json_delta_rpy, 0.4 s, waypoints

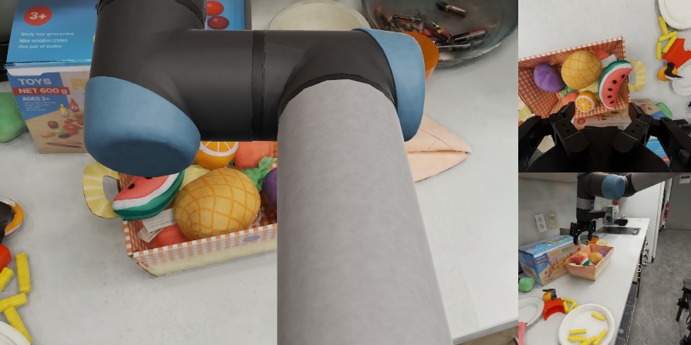R 624 -42 193, 19 2 -98, 28 96 7, 85. Camera 154 1 775, 55 -16 -82, -29 -96 0

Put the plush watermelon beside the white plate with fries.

{"arm": {"position": {"x": 7.1, "y": 7.6, "z": -13.0}, "rotation": {"roll": -0.4, "pitch": 1.2, "yaw": -1.2}, "grip": 0.87}}
